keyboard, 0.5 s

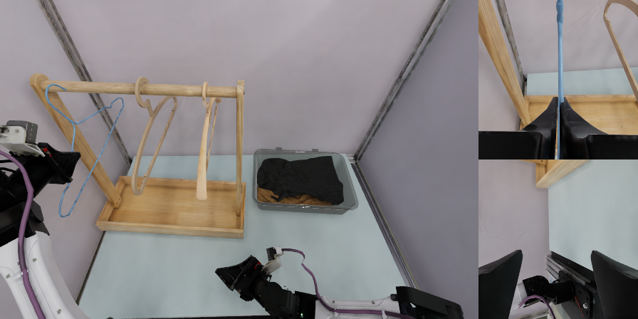R -30 739 209, -67 28 69, 38 93 0, 80. L -412 426 400, 9 7 99, 100 -4 -9, 4. Camera 887, 1 74 67, 100 -1 0

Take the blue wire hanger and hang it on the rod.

L> a8 r27 w8 i1 j2 x4
